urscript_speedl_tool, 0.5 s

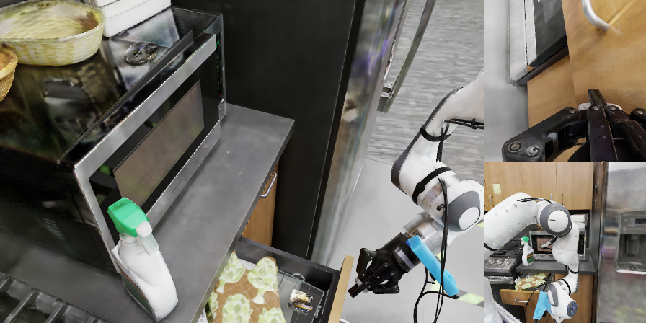R 250 810 411, -76 51 -40, -65 -64 41, 0. Camera 694, 0 70 71, 100 0 0

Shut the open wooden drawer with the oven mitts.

speedl(in_tool([0.003, 0.026, 0.014, -0.03, 0.02, -0.02]), a=5)
rq_move(255)
